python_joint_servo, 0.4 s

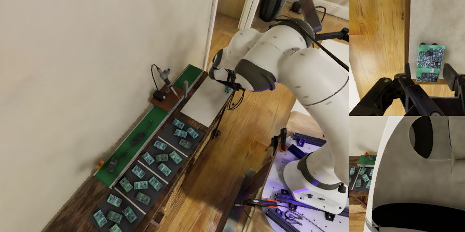R joints -6 61 -29 -106 56 160 18, 440 -409 32, -1 -17 -99, 100 -3 0, 51. Camera 311 430 993, 27 -43 -86, -85 -53 0
arm.servo_j([-0.106, 1.072, -0.513, -1.851, 0.985, 2.788, 0.310])
arm.gripper.move(0.051)

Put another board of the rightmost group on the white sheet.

arm.servo_j([-0.084, 1.051, -0.531, -1.878, 0.980, 2.784, 0.322])
